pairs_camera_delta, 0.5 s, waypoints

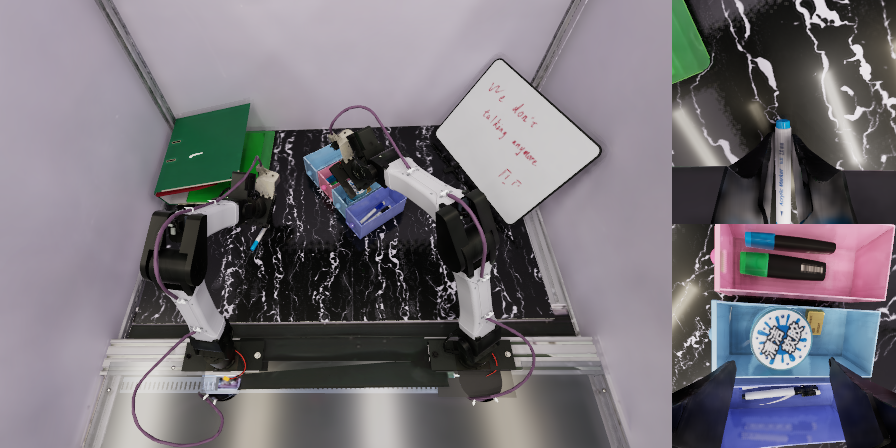R 62 -122 1046, -28 -8 96, 77 -62 17, 75. L -207 -15 1116, 27 -5 96, 92 30 -24, 11. Camera 955, -4 -52 -85

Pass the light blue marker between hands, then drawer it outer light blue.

R: position x=-40 y=+8 z=-32 rotation rx=+23.8 ry=-1.8 rz=-18.2 grip=+1 | L: position x=+0 y=+4 z=-2 rotation rx=-1.2 ry=-0.6 rz=+1.0 grip=-11
